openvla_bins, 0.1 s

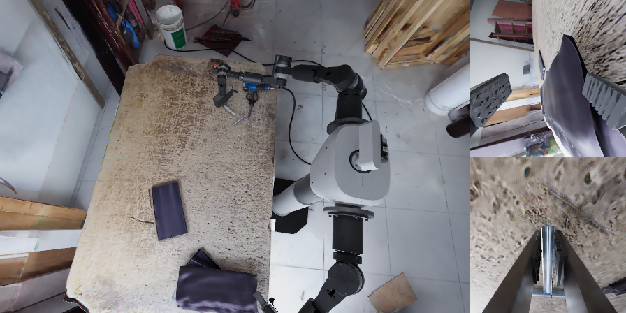R -73 -354 1588, 1 31 95, 68 -70 22, 12. L 114 699 1163, -63 -62 47, 17 48 86, 80. Camera 1436, 0 -31 -95

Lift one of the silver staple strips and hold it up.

126 142 124 128 131 135 0 128 128 128 128 128 128 255
